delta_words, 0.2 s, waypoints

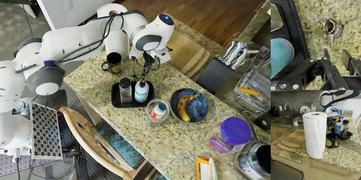R 69 829 545, -20 98 -7, 22 11 97, 28. Camera 887, 2 89 46, 100 -2 0

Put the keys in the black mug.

R left 10 down 21 near 2 tipaway 0 close 1
